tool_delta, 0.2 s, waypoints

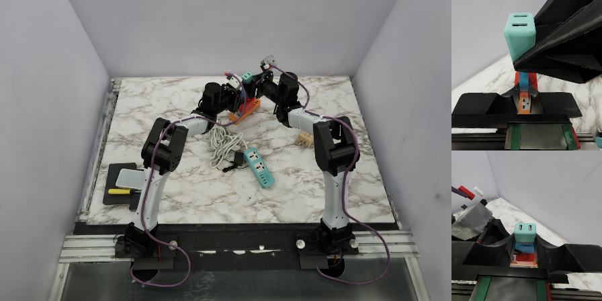R 84 768 744, -70 1 72, 72 0 70, 41. L 67 849 731, 71 17 68, 69 -1 -72, 16. Camera 960, 0 87 49, 100 0 0

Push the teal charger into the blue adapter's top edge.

R498500499500500500459 L500500500500500500493
